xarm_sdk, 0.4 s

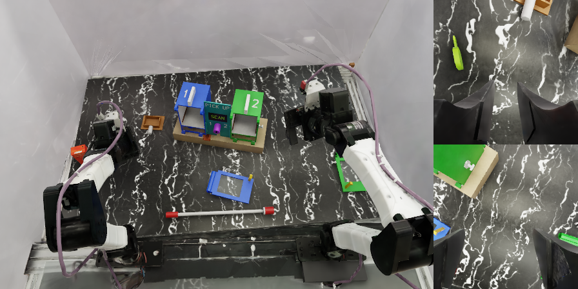R 315 -231 210, 69 23 -68, 32 -95 1, 89. L 340 319 76, 70 -5 -71, 20 -95 25, 27. Camera -184 18 967, 51 1 -86, -2 -100 -3
right.set_servo_cartesian([315.5, -231.1, 209.9, 179.3, -46.9, 19.4])
right.set_gripper_position(846)
left.set_servo_cartesian([339.7, 319.1, 76.3, 160.4, -40.7, 24.9])
left.set_gripper_position(253)

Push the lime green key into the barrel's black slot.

right.set_servo_cartesian([312.0, -228.7, 200.7, 179.5, -45.1, 20.1])
right.set_gripper_position(850)
left.set_servo_cartesian([336.2, 351.0, 69.2, 169.8, -55.8, 26.3])
left.set_gripper_position(257)
